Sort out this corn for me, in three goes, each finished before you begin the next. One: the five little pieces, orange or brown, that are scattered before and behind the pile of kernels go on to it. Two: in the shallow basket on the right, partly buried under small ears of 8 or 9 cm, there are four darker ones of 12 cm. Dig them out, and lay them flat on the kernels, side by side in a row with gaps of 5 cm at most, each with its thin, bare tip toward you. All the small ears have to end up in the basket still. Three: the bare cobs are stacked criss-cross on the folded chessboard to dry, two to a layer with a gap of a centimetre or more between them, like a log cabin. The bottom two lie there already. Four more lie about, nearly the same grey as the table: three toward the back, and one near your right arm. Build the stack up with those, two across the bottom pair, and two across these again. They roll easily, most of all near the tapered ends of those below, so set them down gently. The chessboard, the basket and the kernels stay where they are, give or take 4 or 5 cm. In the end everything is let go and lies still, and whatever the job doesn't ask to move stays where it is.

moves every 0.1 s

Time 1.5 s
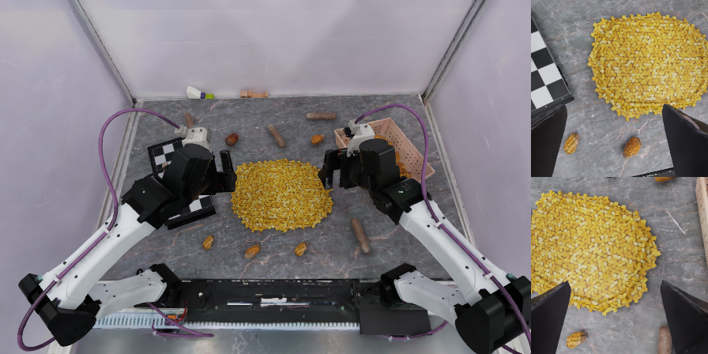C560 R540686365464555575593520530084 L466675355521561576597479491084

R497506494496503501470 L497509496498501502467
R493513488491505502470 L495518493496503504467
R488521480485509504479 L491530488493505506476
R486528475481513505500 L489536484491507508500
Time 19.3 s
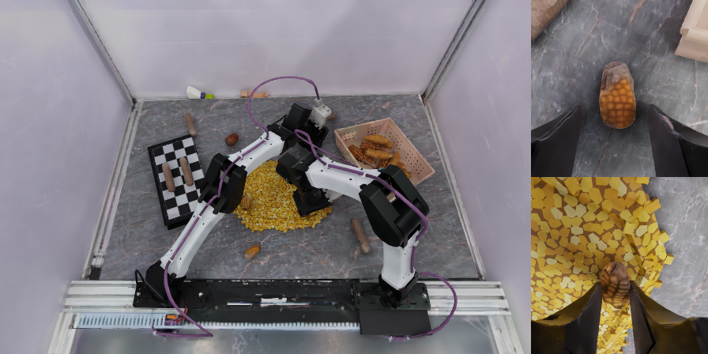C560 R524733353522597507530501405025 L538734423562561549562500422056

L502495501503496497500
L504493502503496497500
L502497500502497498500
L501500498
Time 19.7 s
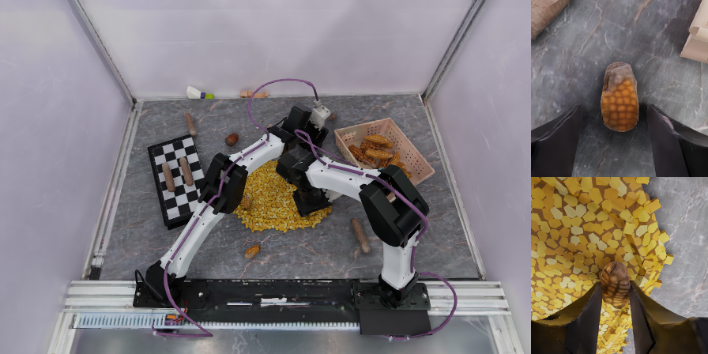C560 R524733353522597507530501405025 L539734423562560552564500423056

L501504498500498500500
L500507496
L499511495
L499514495497499502500
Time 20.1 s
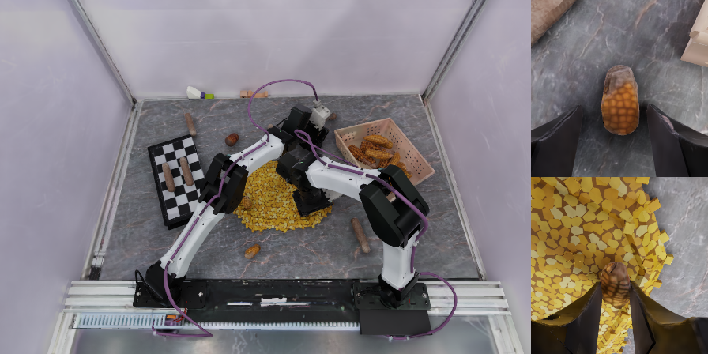C560 R524733353522597507530501405025 L539734424562558553565501424056

L498518495497499502500
L498521494497499502500
L498525494497499502500
L498528493497499502500
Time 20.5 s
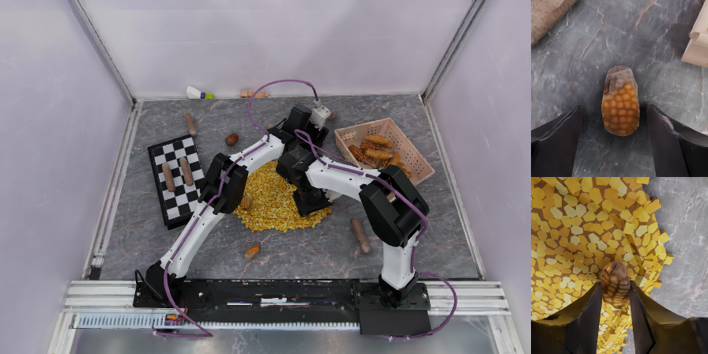C560 R524733353522597507530500405025 L539734424562557553565501424056

L498528493496499503500
L497528493496500503500
L496528492495500504500
L496528492495500504500
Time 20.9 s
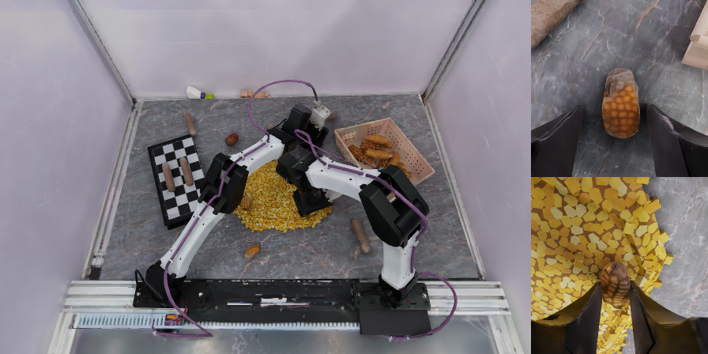C560 R524733353522597507530500405025 L539734424562557554565501424056

L496528492495500504460
L496528492495500504460
L496527492496499504468
L494528493496499504485
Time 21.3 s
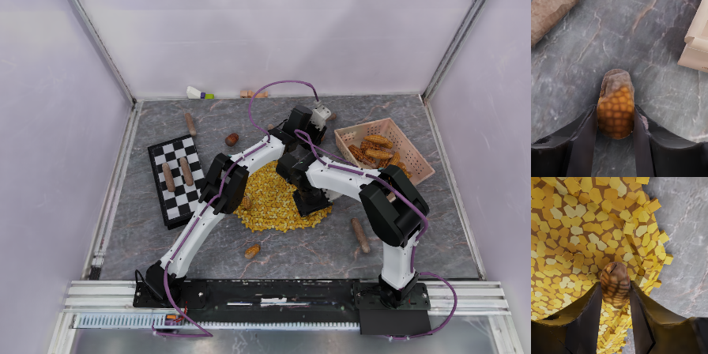C560 R524733353522597507530500405025 L540734424563556554565500424028

L493527493496499504485
L493527493495499504485
L493512492496499504490
L492498491496499504490
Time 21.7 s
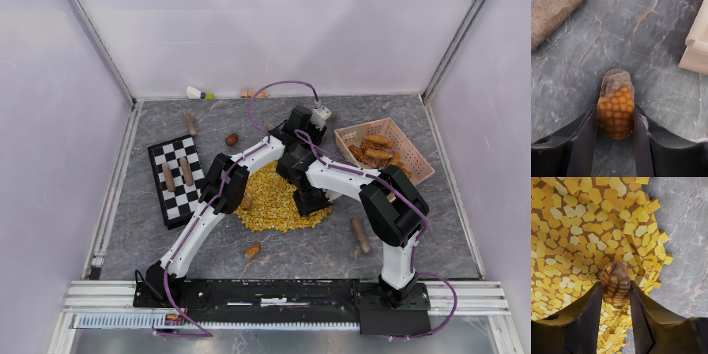C560 R524733353522597507530500405025 L541734424563555554565501424028

L492484491497499503490
L492470491498499502490
L492456491
L494442493500499500490
L492429493502502499490
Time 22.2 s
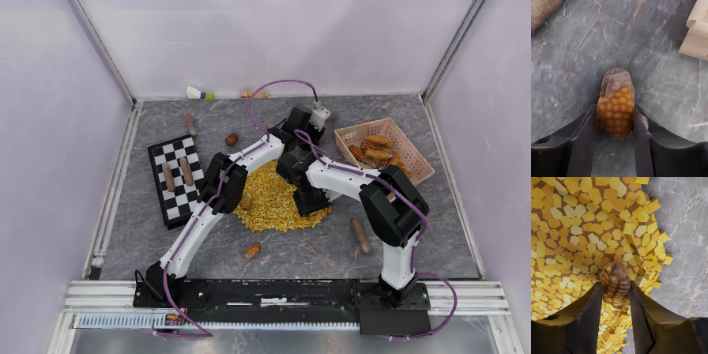C560 R524733353522597507530500405024 L538734422560561552565500424028

L496430496504502497490
L495418497507504495490
L499423501509504493490
L489427494509508493490
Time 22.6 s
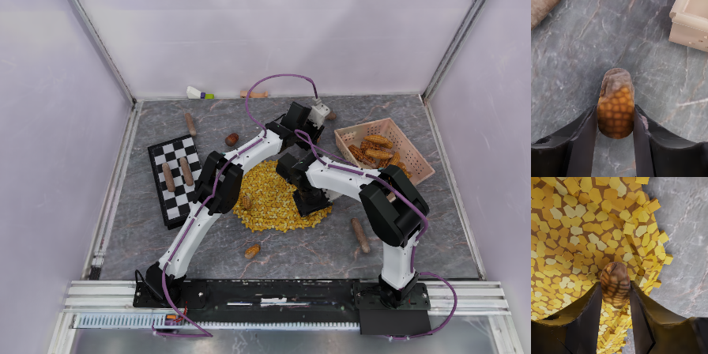C560 R524733353522597507530500405024 L535728419559564549564500423028

L481430488508512493490
L470437483508515494490
L468433489511516492490
L467434491513517491490
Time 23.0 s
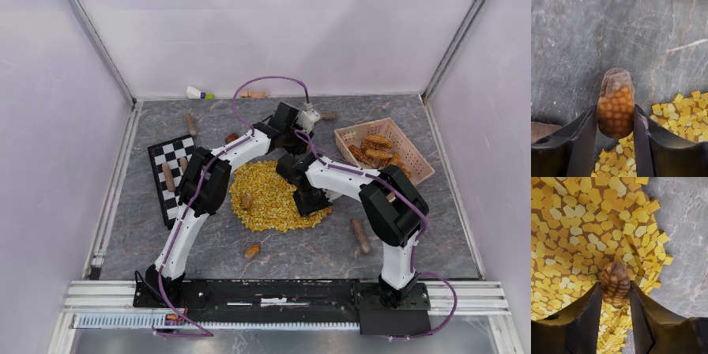C560 R524733353522597507530500405024 L524726409561569539556498417028

L470438490513518490490
L472445488513519490490
L473450486512519490490
L473455485512520490490
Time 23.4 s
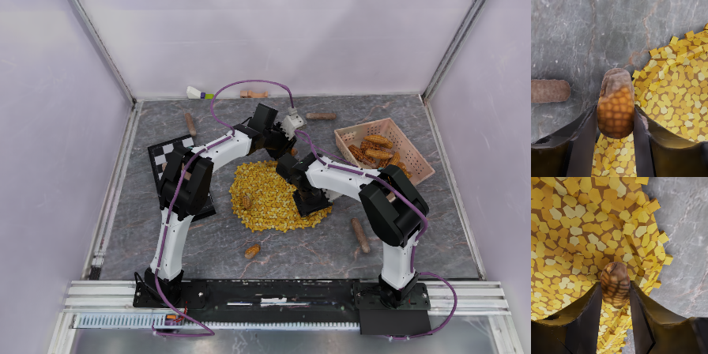C560 R524733353522597507530500405024 L514724403566568531546497411028

L472458485512520490490
L474464486512521490490
L475469486511521490490
L480477488511520490490
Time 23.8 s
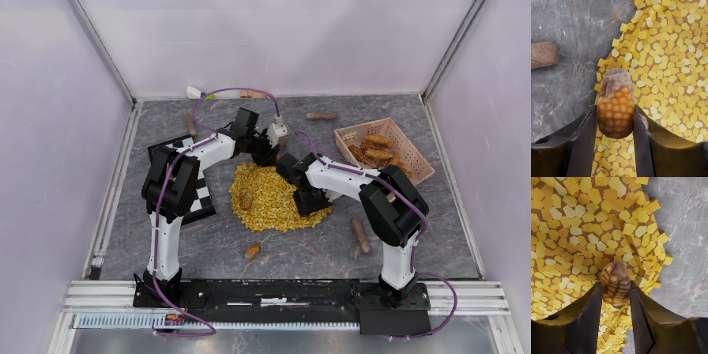C560 R524733353522597507530500405024 L502726397572567520530496405028

L485483489509519490490
L493480493509515491490
L499480498509513491490
L502483500508512491490
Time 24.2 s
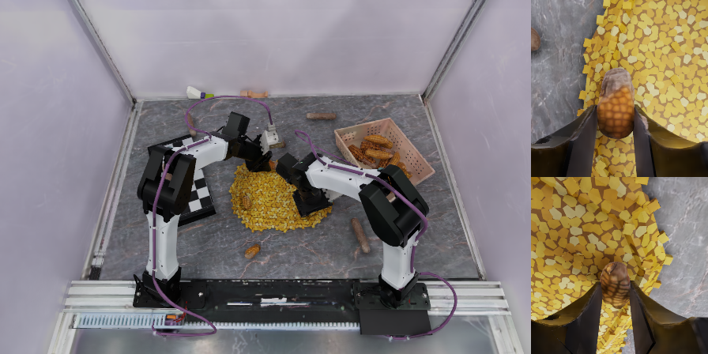C560 R524733353522597507530500405024 L498729394575564513519497402028

L502487500506511492490
L501488501505508493490
L500492501503506494490
L501493502502505494490
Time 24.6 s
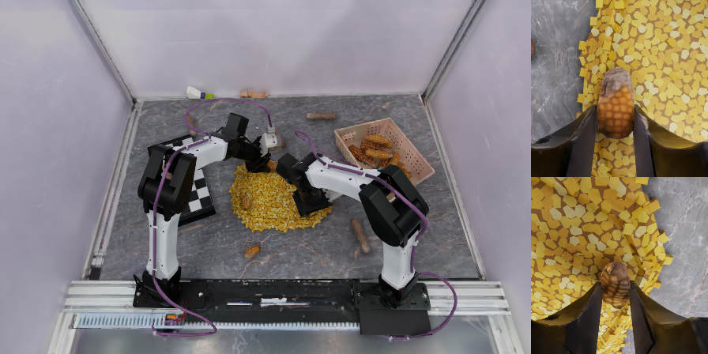C560 R524733353522597507530500405024 L498730393577563510513499401028

L501493502502504494490
L501493503502504494490
L501496503502503495490
L501499503502503496490
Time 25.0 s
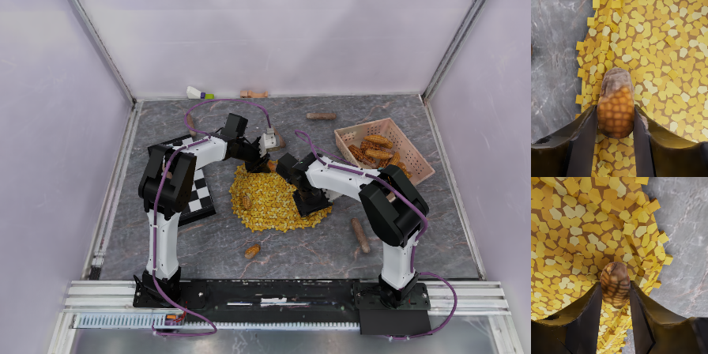C560 R524733353522597507530500405024 L498730393579561508511499401028

L501499503502502496490
L501499503502502497490
L501499503502502497490
L501499503502501497490
L501499503502501497490
L501499503502501497490
L501499503502501497490
L501499503502501497490
L501499503502501497490
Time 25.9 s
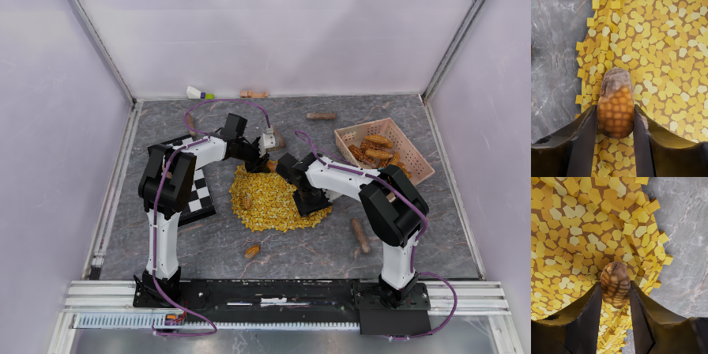C560 R524733353522597507530500405024 L498730393579561508510499401028

R500500500500500500514 L501499503502501497514
R500500500500500500513 L501499503502501497513
R500500500500500500512 L501499503502501497512
L501499506504501498500
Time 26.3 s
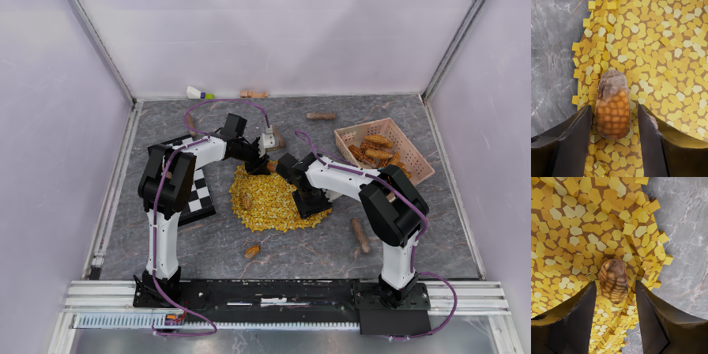C560 R524733353522597507530500405036 L498730392580560506510497401039

L501499506504501498500
L501499506504501498500
L501499506504501499500
R500490500 L501486506504501498500
R500480500 L501473506504501498500
R499467500 L501459506504501498500
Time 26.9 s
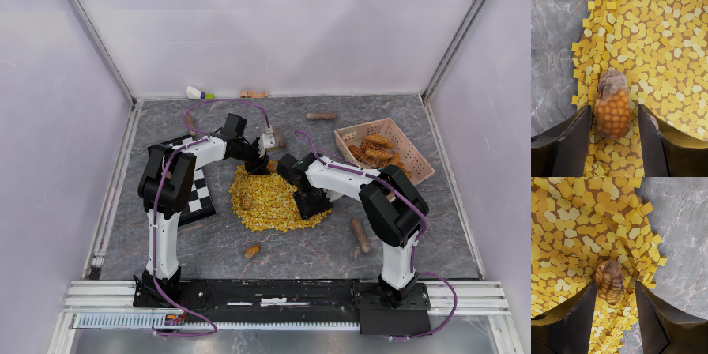C560 R525733352523597506530498405036 L498730392580560506510497401040

R496454502500499501500 L501445506504501499500
R485454496497496504500 L500432508503497501500
R476459487493493506500 L500421509503494503500
R479471485493494506512 L500429507503495502522
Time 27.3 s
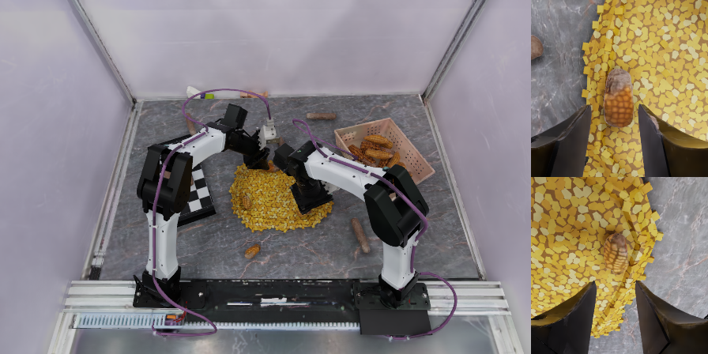C560 R522722352522598503532496405038 L497722394576565507513495401043

R474482479490492506512 L493432510501492504522
R469491475487491506509 L487438511498490506516
R461496472485490507500 L478450518496486508500
R456499471485489508500 L471462524495484510500
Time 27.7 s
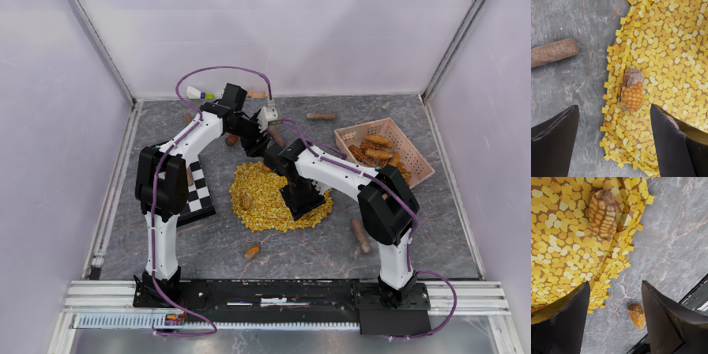C560 R514721346518598493539487409048 L495707400571570513521497402062

R456500469484489509500 L464486525493482511500
R456499470485489510500 L458505527490481512500
R456499470485490511500 L457512526491480512500
R456499470484490511500 L460508528494480511500
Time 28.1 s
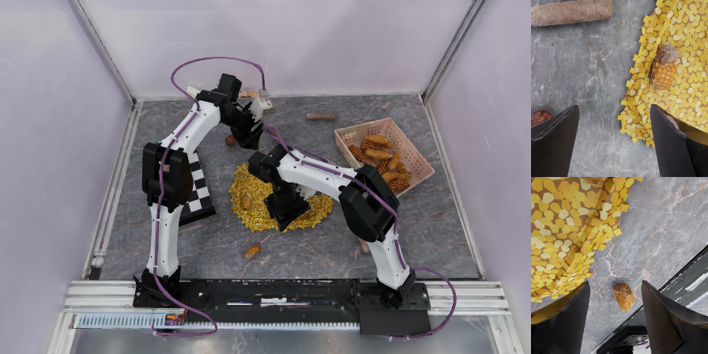C560 R503723339513597482549477416048 L485712408558580517538493408062

R456499469484490512500 L463503529497480510500
R456499469484490512500 L464499531499479509500
R457499469485490512500 L464500533500479509500
R459497470486490512500 L465501532500479508500
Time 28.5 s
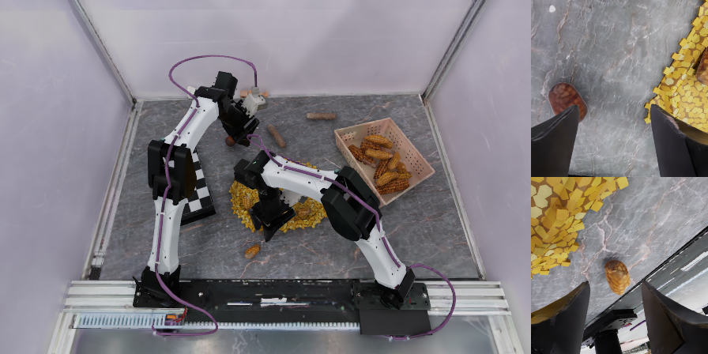C560 R493726332508595471557471423048 L477718415546586522552494415062

R467495477489493510500 L472497524501483506500
R475493481491494509500 L476495520502485504500
R480492485492496508500 L479491517503487503500
R482491487493497507500 L482489520504488502500
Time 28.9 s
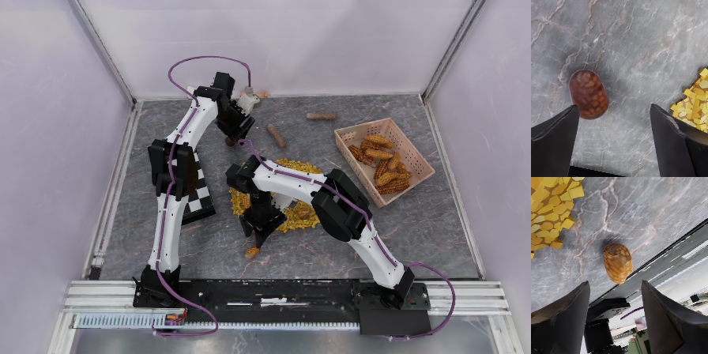C560 R486727327504593463564469430048 L470724421535590526564497423062

R483493487494497506500 L483488520504489502500
R485493488495497505500 L485488517504490501500
R488492490496498504500 L488488513504491500500
R490492492497498504500 L490487511504492500500
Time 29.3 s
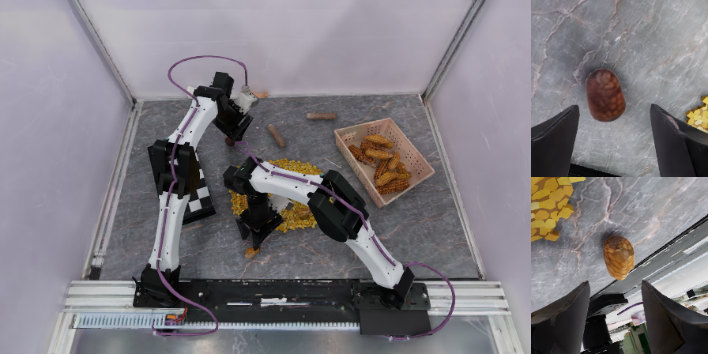C560 R484728326503592460566468432048 L467726424530591528569500427062

R491492494498499504500 L491488512504493500500
R492492494498499504500 L491490513505493500500
R492492494498499503500 L491491513505493499500
R492493495498499503500 L493488513505493499500
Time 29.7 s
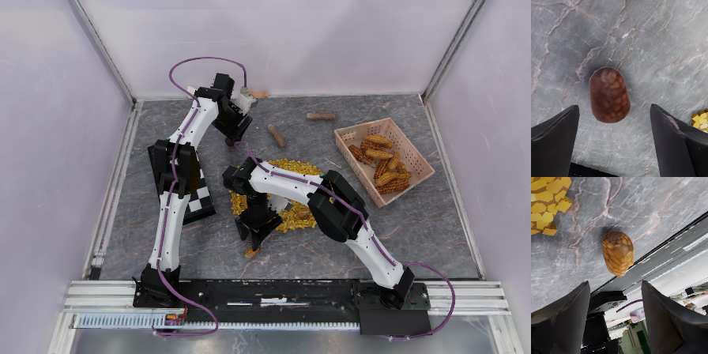C560 R483727325502591459567468432048 L465728424526592528571501430062

R494494497 L494486513506495498500
R498498498 L495486512505496498500
L496485512506496497500
R502502500 L496485511505497497500
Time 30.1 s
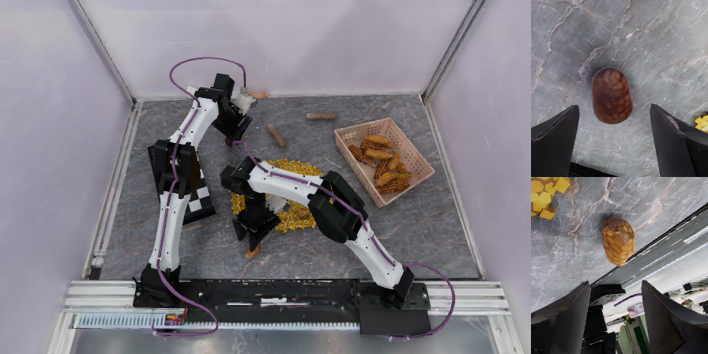C560 R481725324500591458568469433048 L465729424525592529573502431062

R501502501 L496484511506497497500
L496484510505497497500
L498485508505498498500
L501486505503499498500
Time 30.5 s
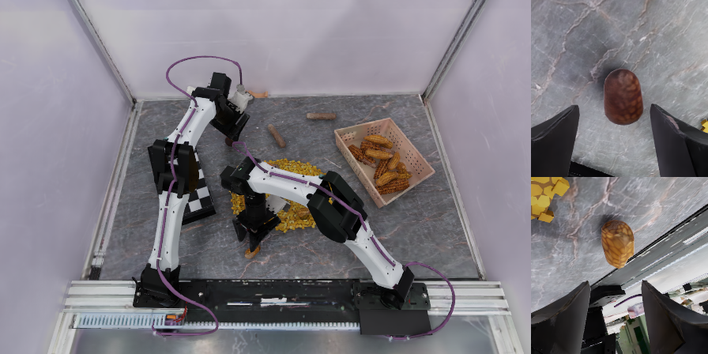C560 R481726324500591458568469433048 L463728427525592532575503434062

L503486503503500498500
L503487501
L503487501
L503488501
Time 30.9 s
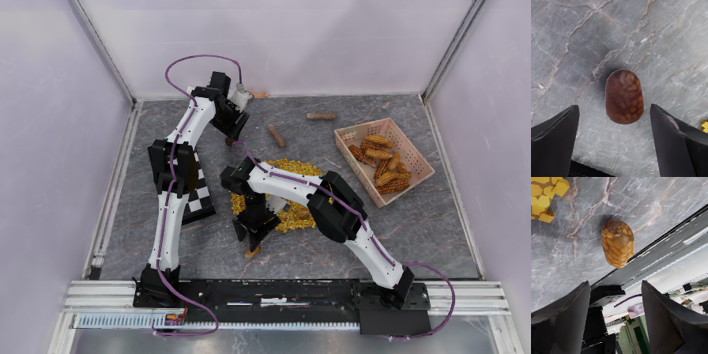C560 R481726324500591458568469433048 L463727427525591532575503434062

L503490501
L502495500
hold
L501503499
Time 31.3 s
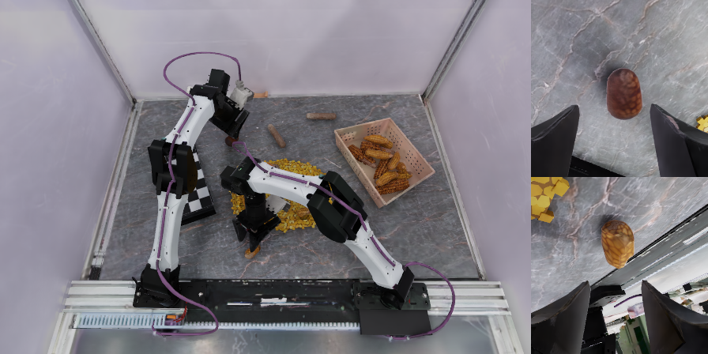C560 R481726324500591458568469433048 L464724427526590534575503434062

L501503499
L501503499
L501503499
L501502499
L501503499
L500503499
L500502499
L500503499
L500502499
R503504498500498498500 L501508497498497501500
R505508497500497497500 L500513495497494501500
R508513496499495495500 L500518494496491501500
R509517495498494494500 L498520494496489501500
R509519494498494493500 L499517497498490502500
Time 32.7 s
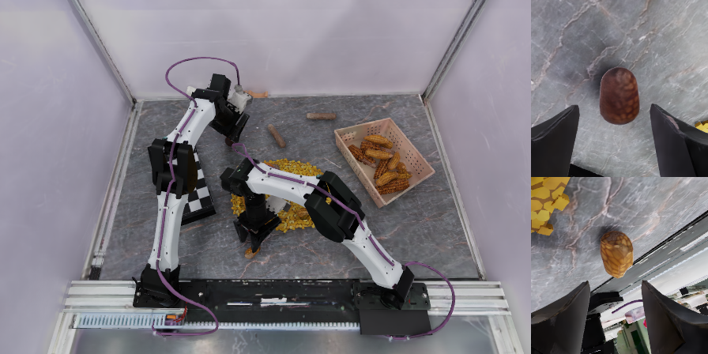C560 R483728324504590457569466436048 L463730425524592532579500439062

R508518493498495494500 L500517499498492502500
R507514493499496495500 L500514500499495502500
R505511494499497496500 L500514501499497502500
R505510494499497496500 L499518499498498502500
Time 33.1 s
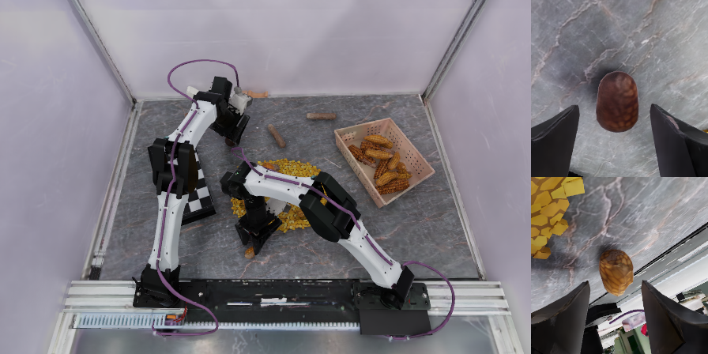C560 R484732323509590456569463438048 L464731425523592533582500443062

R505512494498497495500 L498522498497498503500
R505512494498498495500 L498526496496498503500
R505511494498498495500 L498528496495499503500
R505510493498498496500 L498532495494499503500
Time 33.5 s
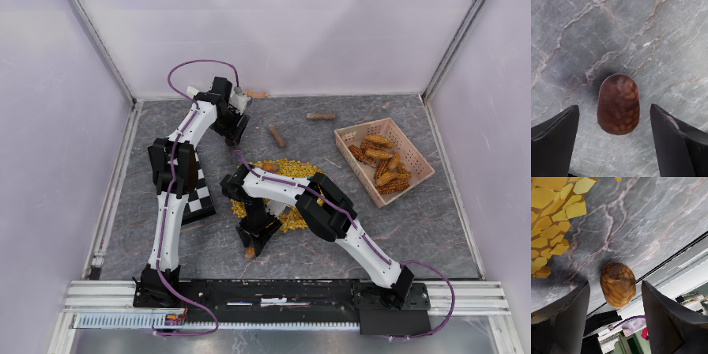C560 R485735323512589455568460439048 L464732426523591533582500443062

R505509493498498496500 L498535494494499504500
R505509494499498496500 L498533495494499503500
R505508494499498496500 L498528496495499503500
R505508494499498496500 L498524496496499503500
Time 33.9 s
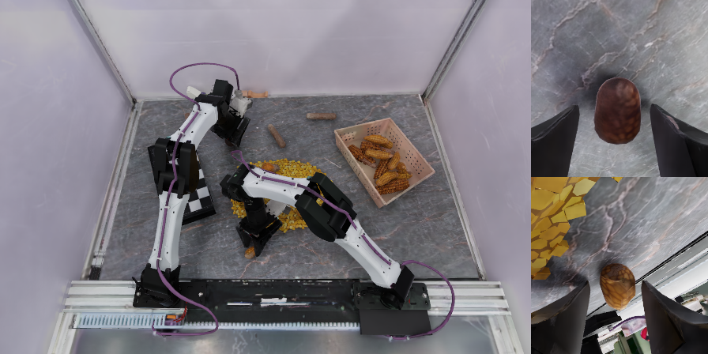C560 R485735323512589455568460439048 L463735425522592531582499443062

R505508494499498496500 L498522496496500503500
R504508494499498496464 L498522496496499503460
R504508494499498496464 L498522496496499503460
R504507494499499497474 L498520496496500503467
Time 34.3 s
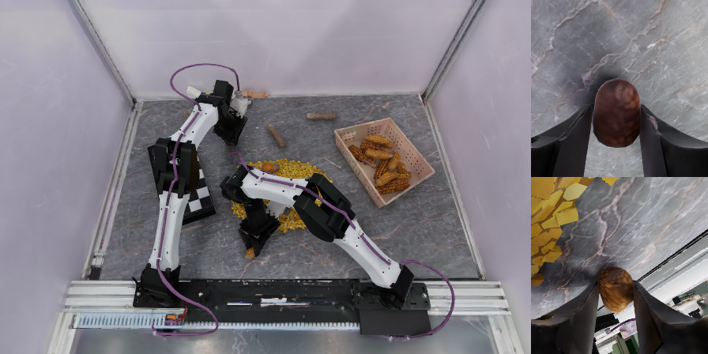C560 R485735322514588454568458440031 L463736425522592531583500444039

R501506497500499499482 L499518496496500502480
R501506497500499499482 L500518495496500501480
R501505497500499499482 L500518494496500501480
R501493497 L500504494497500501490
R501481497 L499490494498500501490
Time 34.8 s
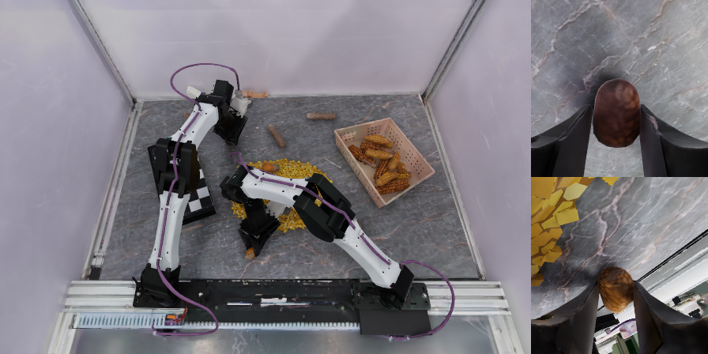C560 R486735322515588455568458440031 L463736426522592532583500444039

R502468498500501499490 L499477494499500501490
R502455499500503499490 L499464494500500500490
R508451510501511501490 L500451493502499500490
R514449519503518502490 L501441494504498499490
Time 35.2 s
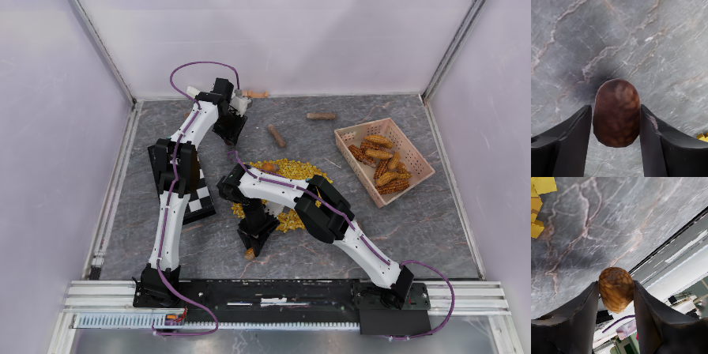C560 R486731321518587455567455440031 L463733424520593529583499444039

R521453529504523503490 L505441483505495498490
R525456537504527504490 L509438475507493498490
R525465541504528505490 L513443466508491497490
R524474540504528505490 L516451466510491497490
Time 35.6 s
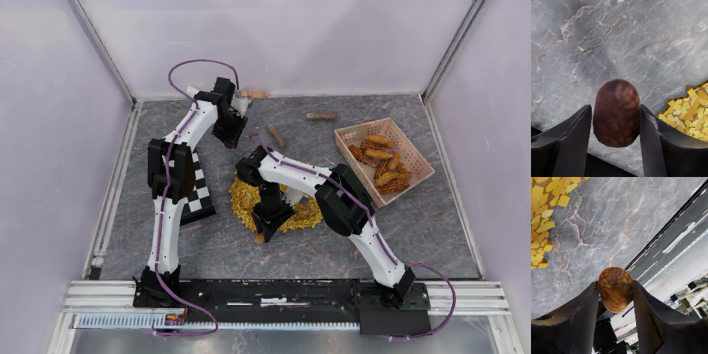C560 R495723330510588454552456426031 L465724414519594529586499448039

R521479539504527506490 L516464469510490497490
R518481539504527508490 L515475470509489497490
R516483540504527509490 L513480471508488497490
R516485540504527509490 L513481471507487497490
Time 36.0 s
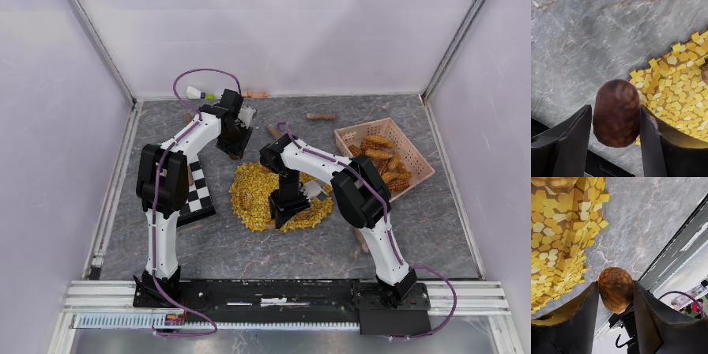C560 R504724340500589454533456416031 L470723400516594531589499455039

R513491536503525508490 L513480472507487497490
R510496532503523508490 L514481472507487497490
R504500524503521508490 L513486471506487497490
R499502519503520509490 L512491470505487498490
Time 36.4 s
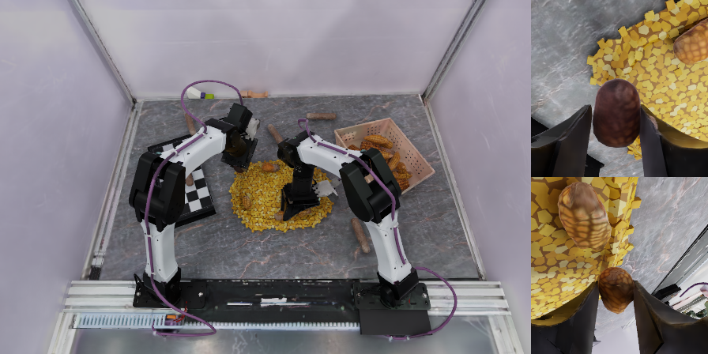C560 R510730346491588454517455412031 L475723389513594532593499464039

R494500515504515509490 L510497475505488498490
R491496515505512509490 L507499481505489498490
R491493515506508508490 L504496492506491498490
R492495516506507507490 L502496499506492498490
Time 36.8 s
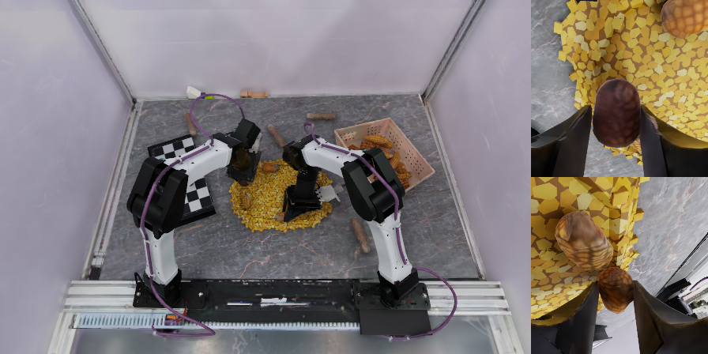C560 R510731346486587453511454412031 L477728380510594531596499470039

R492497516506506506490 L501495503506493498490
R493498516506506506490 L501496503506494499490
R493498516507506506490 L500494502505495499490
R496495512504505504490 L500495503505497499490
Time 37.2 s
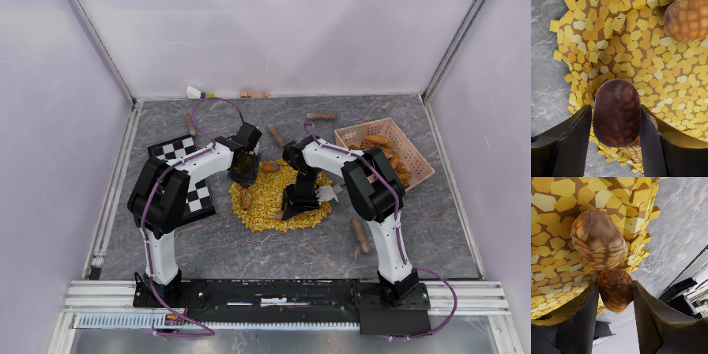C560 R509733348483588456511457410031 L478730380509594534597499475039

R497493509503504504490 L499496504504498499490
R498493509503504504490 L498499503503498500490
R498493509503504504490 L498499503503498500490
R497493508503504503490 L497501503
